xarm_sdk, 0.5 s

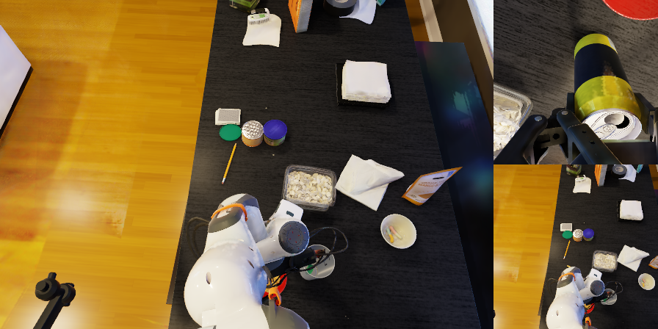R 460 150 116, 25 19 -95, -60 80 -1, 59. Camera 170 128 1137, 43 13 -89, 29 -96 0
arm.set_servo_cartesian([460.4, 149.8, 115.5, -179.7, 18.3, -142.8])
arm.set_gripper_position(573)

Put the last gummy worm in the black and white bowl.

arm.set_servo_cartesian([449.2, 143.0, 152.1, -179.9, 17.7, -142.4])
arm.set_gripper_position(761)
